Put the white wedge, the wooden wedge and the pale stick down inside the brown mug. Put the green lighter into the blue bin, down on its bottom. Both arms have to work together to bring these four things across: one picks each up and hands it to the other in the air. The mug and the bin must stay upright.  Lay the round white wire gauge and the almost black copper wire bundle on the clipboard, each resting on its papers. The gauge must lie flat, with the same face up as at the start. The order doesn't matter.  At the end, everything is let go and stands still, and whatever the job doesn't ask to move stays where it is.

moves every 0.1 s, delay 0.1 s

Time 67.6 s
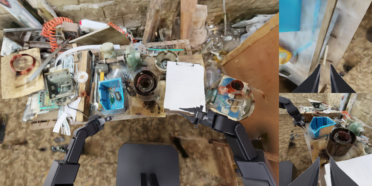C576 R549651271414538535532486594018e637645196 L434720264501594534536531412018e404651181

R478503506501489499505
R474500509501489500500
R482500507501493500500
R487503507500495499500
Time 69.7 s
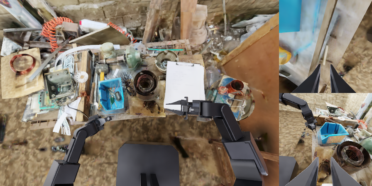C576 R535651275408538511504482598022e625641213 L434720264501594534536531412018e404651181

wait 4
L500502502
L499505504
L499506504
L498507504
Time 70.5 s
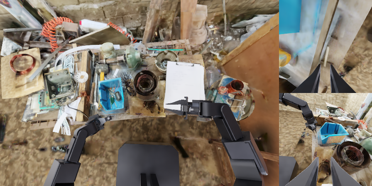C576 R534651275408538511504482598022e625641214 L434721265501594534536531412018e405651182

L498506503499500501500
L499507502
L500507502
L500506500
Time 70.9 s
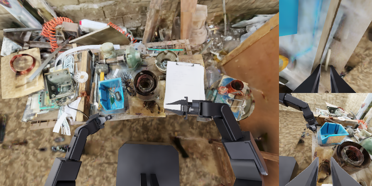C576 R534651275408538511504482598022e625641214 L434723266501594534536531412018e406652184

L500506500
L500506501
L500500500
L500500500500500500500
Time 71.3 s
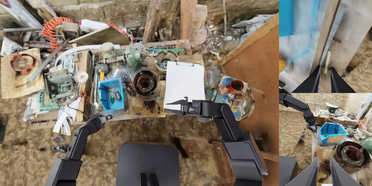C576 R534651275408538511504482598022e625641214 L434725266501594534535532412018e406652184

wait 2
L500502500500500500491
L500503500500500500491
L500503500500500500495
L500503500
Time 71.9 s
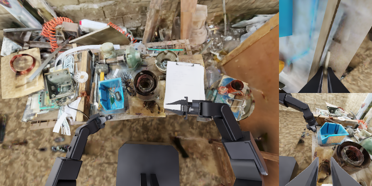C576 R534651275408538511504482598022e625641214 L434725266501594534535532412007e406652184

L500503500500500500493
L500503500500500500494
L500503499
L500503498
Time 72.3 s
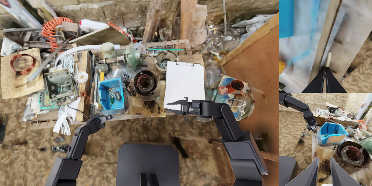C576 R534651275408538511504482598022e625641214 L434725267501594535535532412003e406652184

L500503498
L500503498
L500503498
L500503498
L500503498
L500502498
L500503498
L500503498
L500503498
L499493495
L499484492
L503466488
L504455483
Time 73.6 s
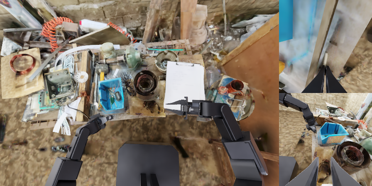C576 R534651275408538511504482598022e625641214 L436723264502595532536530411003e405652183

L512451485502504495498
L524453488502508489498
L527454492502509487498
L528455490501509485498
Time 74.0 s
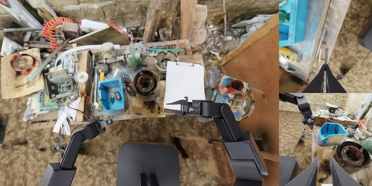C576 R534651275408538511504482598022e625641214 L444706258515594531534524409003e401648178

L528456492501509485498
L529456494502510485498
L531459499502510485498
L533460503502509485498
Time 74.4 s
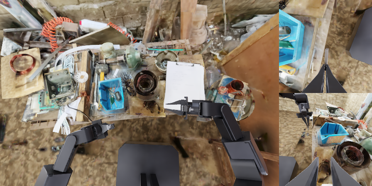C576 R534651275408538511504482598022e625641214 L457692253541588524526514404003e398644179

L532469506503508488498
L532478505502507491498
L533482504501506491498
L533484508503506491498
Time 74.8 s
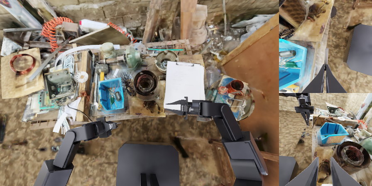C576 R534651275408538511504482598022e625641214 L470680255557579521519512403003e400644184

L533486510502506491498
L535487513502505491498
L521491509501503495498
L520493509501503495498
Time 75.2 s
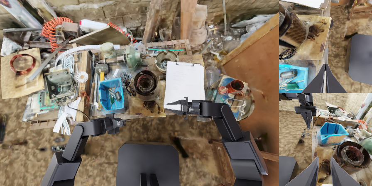C576 R534651275408538511504482598022e625641214 L483675259568571518513513402003e406649192

L526492511501504493498
L533490516502504491498
L524493511501503494498
L520495511500503495498
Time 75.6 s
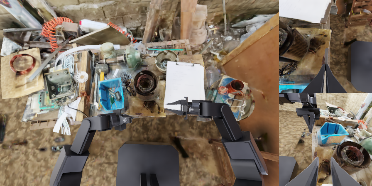C576 R534651275408538511504482598022e625641214 L494673263575564515508514401003e413652199

L525493513501504493498
L532490517502504492498
L525493510501503494498
L521494511500503494498
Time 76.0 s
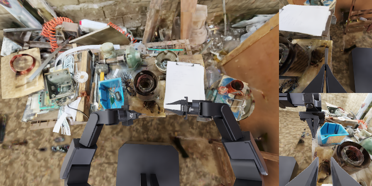C576 R534651275408538511504482598022e625641214 L505670268581557511504514401003e421655206

L524493513501504493498
L529491517501503493498
L524491511501502494498
L515494509501502495498
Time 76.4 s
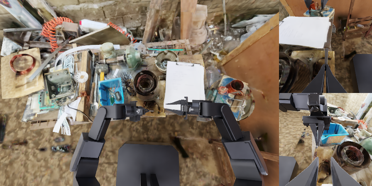C576 R534651275408538511504482598022e625641214 L516668272587549507500515401003e430656212

L513495509501502496498
L512494511500501496498
L513491509501501495498
L507494508501500497498
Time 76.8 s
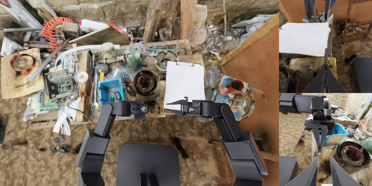C576 R534651275408538511504482598022e625641214 L523668274589545504496515401003e436657216

L504495507501500497498e500494506
L504493507e498492507
L503496505501501500498
L503497504
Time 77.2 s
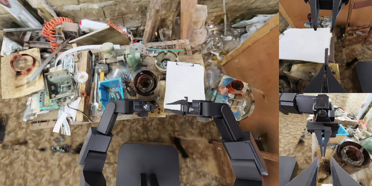C576 R534651275408538511504482598022e625641214 L526665276591541503496517401003e438656218

L503499505500500499498
L505497502
L502496502
L498496502e495495502
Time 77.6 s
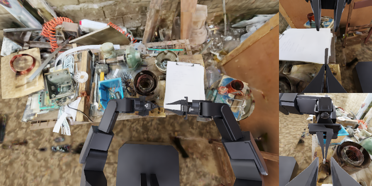C576 R534651275408538511504482598022e625641214 L527666277591541503496516401002e440655220

L498497502e494495502
L497498500
L495498501
L496497502
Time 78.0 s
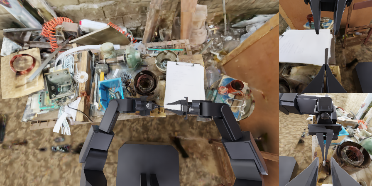C576 R534651275408538511504482598022e625641214 L528666277591540502495516401002e440655220

L498498501
L499498501
hold
hold
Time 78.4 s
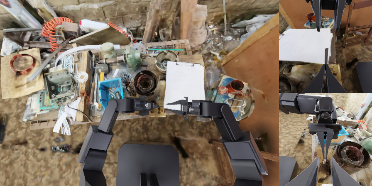C576 R534651275408538511504482598022e625641214 L528666277591541503496516401002e439654220

hold
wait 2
R498507501
R496514503
R494517503
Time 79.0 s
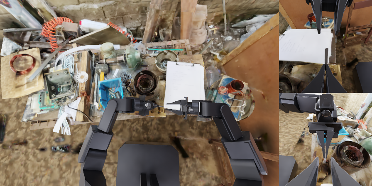C576 R534652275409539511504481598022e624641214 L527665278591541503496516401002e439654220

R495515502
R498514501
R500511499
R500510499497501500500
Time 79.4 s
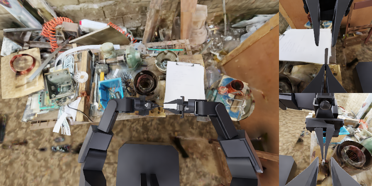C576 R532656277409539511503480598022e622643215 L527665278591541503496516401002e439654220

R499511500
R498513500
R497513499
R498513498
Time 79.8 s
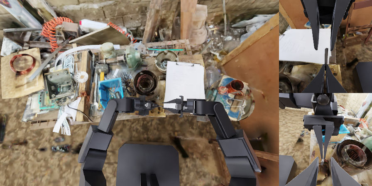C576 R531658277409539511504481598022e621643215 L527665278591541503496516401002e439654220

R499510498
R500508498
R501506498499500500478
R501506498499500500478
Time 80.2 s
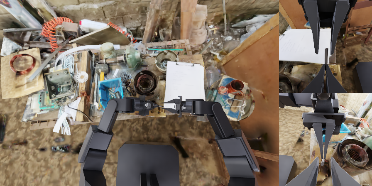C576 R531659277409540511504481598016e620644215 L527665278591541503496516401002e439654220

R501504498499501501492
R501504499
R501504498
R500503498
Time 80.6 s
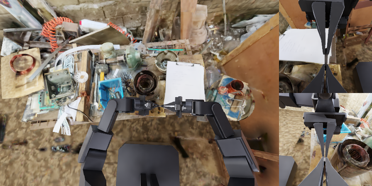C576 R531660277408539511504482598003e620645215 L527665278591541503496516401002e439654220

R500503498
R500503499
R500502499
R500502499
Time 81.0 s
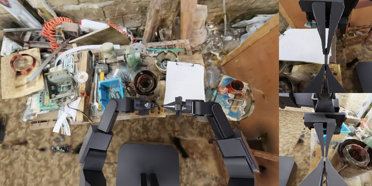C576 R531660277408538511504482598003e620645214 L527666278591541503496516401002e439654220

R500502499
R500502499
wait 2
L500500499500500499516
L500500499500500499516
L500502499500500500512
R500495501 L500503500
R500495502 L499502500
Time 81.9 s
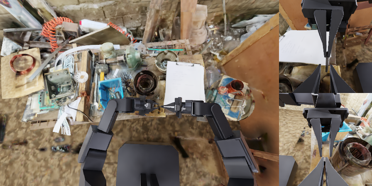C576 R531661277409539511504483598003e620646214 L528665277592539503496517402017e439654220

R500496502 L499502500
R500497501
R500498501
hold
R508486498 L490510503
R514473496 L480520505
R524473497502504499498 L478517504497492499500
R530477498502508499498 L478514502495484500500e480512473
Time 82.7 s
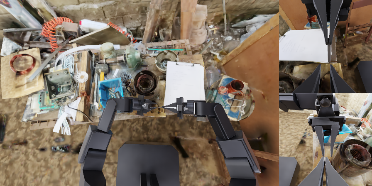C576 R533656275408538511505485599003e622644213 L524667279592539504497518402017e438655219

R533488494500513499498 L482510493496483500496e480517466
R533495493498517501498 L487502489498484499500
R534503487497517501498 L489497488499484498495
R534501488498518501498 L488495488499484497500
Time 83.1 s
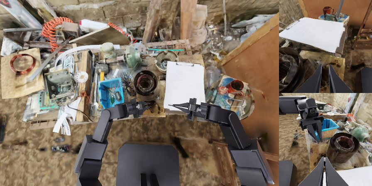C576 R545652276413539530527487595003e633643203 L517672280588540527524512404013e432661207

R534496489499518501498 L486495490499483497500
R533497488498517501498 L486496490499483498500
R533497489498517501498 L488496490499484498500
R533497489498517501498 L490496491499484498500
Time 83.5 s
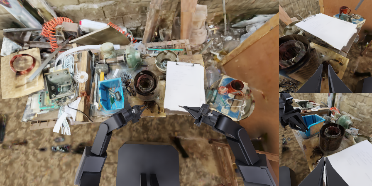C576 R558652275423539551553492585003e640646189 L509671278578539548549508413011e431669193

R533497491498517501498 L492496492498483497500
R532498492498518500498 L495497492498484496500
R531499493498518500498e504507471 L494499494499484497495
R530498493498517500498e502508474 L493499495498483497495
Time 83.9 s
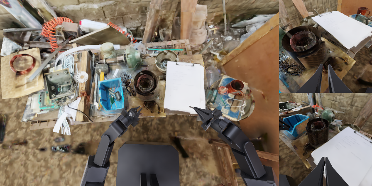C576 R572652273439540569574497567003e644647177 L504672277563540566571505429009e435675181

R531499497498518501498 L494500496498483496493
R529498499499517501498 L496501497498483497500
R531500500496516501498 L494506501499484497500
R533501502494514500498 L493508504501485497500
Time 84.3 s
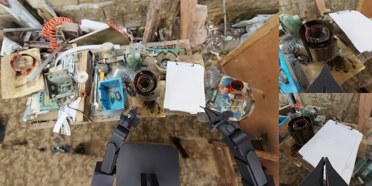C576 R585653274459543580589500545003e644650170 L499673277544541580587502451000e444680174

R525499502496510500498 L493511503500489498500
R527501505496510500498 L496515507500490498500
R534504507493513500498 L493522513500486499500
R531502508495511499498 L498523510498490498500
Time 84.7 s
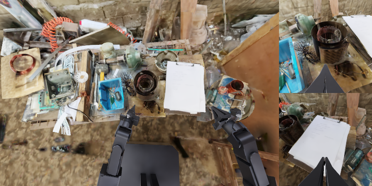C576 R595655275472550582595504530003e644650169 L495675281528536589595503469000e452683171

R532501511495511499498 L500526511498490498500
R538499515494514499498 L495527517499486499500
R534496516496512499498 L501527515498489498500
R533499515496512500498 L502525517499490498500
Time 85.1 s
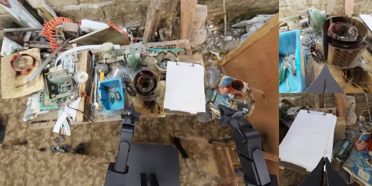C576 R606657278485558580599507514003e644649171 L493685286513536592599501486000e461685171

R536502516494514499498 L496522522500486499500
R531501515495512499498 L499521519499489499500e513498519
R528501516495511500498 L503523518499490499500e511497521
R530507515493513501498 L500525520500488501500
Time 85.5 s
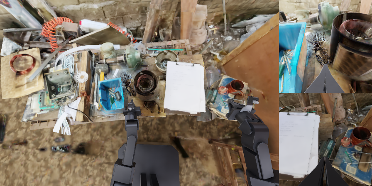C576 R620658283499565576600506496003e644647176 L490692293495535594600499506000e470685175

R526505515495511501498e493501517 L502524518499490500500
R526504515494511501498 L511515509498497498500e505497515
R530506516493513501498 L503506503e491498509
R529501516496511500498 L500500502500502502500
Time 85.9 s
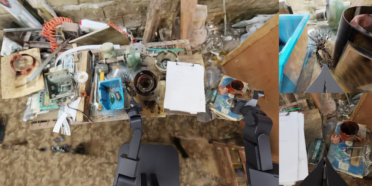C576 R631661288511572569598505479003e642647182 L490698298485535592598498517000e474684181

R527506515494512501498 L501499503
R528510515492514501498 L504498502
R522506516494511501498 L504498502e490498507
R523509517495509500498 L503498502e488498508
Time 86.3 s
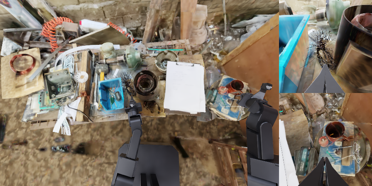C576 R642662294522577560593503462003e641643191 L490699298485535592599498517000e472683182

R525514520494509500498 L500498502501501503500
R519513517495508501498
R516515519498504501498 L501503499
R516519521
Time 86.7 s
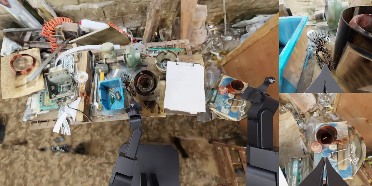C576 R651666301528580553588500453003e638640199 L490698299485534593599500516000e469683184

R515520519 Le489498505
R508512511 Le488498506
R506510509 L499497502
R505509512 L497498501
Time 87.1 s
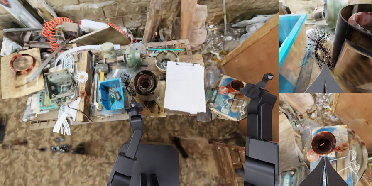C576 R657672306529580552588499452003e635638205 L491699298485535593599499516000e467682185

R503509512
R502508510
R502507508
R501505507
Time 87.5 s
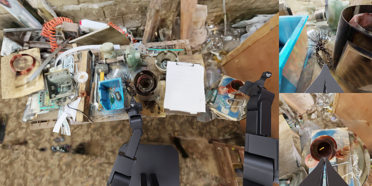C576 R659675310529580552588499452003e633636208 L490698299485534593599500517000e467682185

R500504508 Le491498504
R500504508 Le491498505
R500504507
R500503506
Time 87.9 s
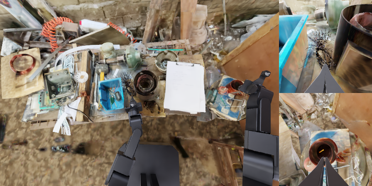C576 R660677312529580552588499452003e632635211 L490699299485535593599500516000e464682186

R498501504
R497499503
R497498503
R497498503
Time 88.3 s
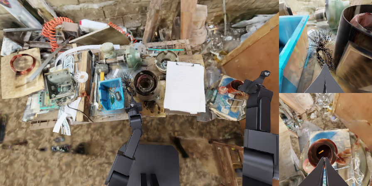C576 R660678313529581551587499452003e632634212 L490698299484535593599500517000e464682186

R497498503
R497498503
R498499502
hold
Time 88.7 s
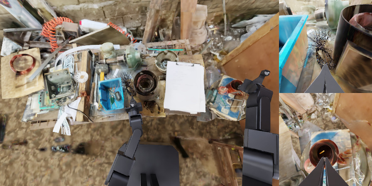C576 R660677314529581552588500452003e631634213 L490699299485535593599500516000e464682187

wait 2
R502511504 L496507508500497500500
R504522507 L492514516500493500500
R504531505 L491519520498492500500
R505532502497501502498 L495521517497494499500
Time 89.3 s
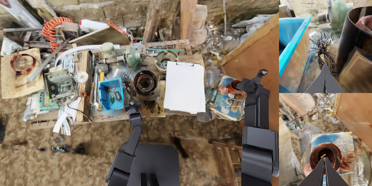C576 R660681317529579554588500453003e629632216 L488700303480532593598500521000e466681190

R506528497497502501498 L495520512497496499500
R506524494497503501498 L494520508497498499500
R503517494 L497518504e498496509
R502508495 L499517501e498497507
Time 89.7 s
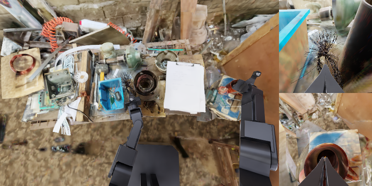C576 R661691318528580553588501452003e625628222 L486705308476534591597499526000e469678196

R502501498500500499514 L502515500
R502499499500500499510 L498518499
R502500499500500499507 L498515498
R503500499 L499512496
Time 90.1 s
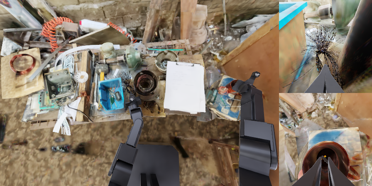C576 R661691317527581552588501452012e624628222 L487708310477532592597499525000e469678198

R500492494 L501511490496499500500
R498482491 L502510484495499499500
R499473494503498498500 L503508481495500499500
R504469492503499499500 L505511477495501499500e493506486
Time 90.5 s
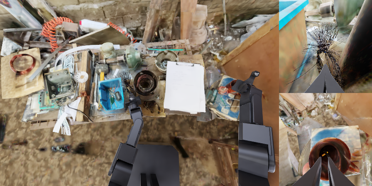C576 R658688316528582550588499452012e626632218 L486708308476535590596499527000e468678198

R504476497504499500500 L506509475496501499500e491506484
R504489499503500500500 L503508475497502501500
R504501496 L502509472497502500500
R505502496 L503509471497502500500
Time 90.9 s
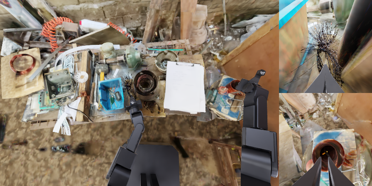C576 R658680315527581552588500453012e630634214 L488708301477538590597498525000e466680193

R505502496 L501509470497502500500
R505502496 L502509470497503500500
R504502496 L501508471497503500500
R504500497 L501508471496502500500
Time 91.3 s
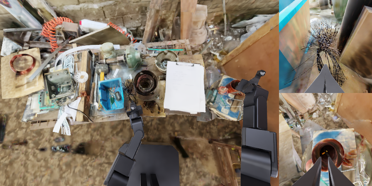C576 R658681315527581552588501453012e630634214 L490708293481540590598498522000e463682185

R504499499 L502508471497502500500
R502499500 L502508472497502500500
L501508479497501501500
L499503487
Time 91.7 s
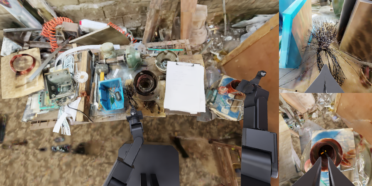C576 R659681314528581552588500453012e630634213 L490708285483541589598498520000e461683179

L499498492
L499496493
L499498494
L500498495
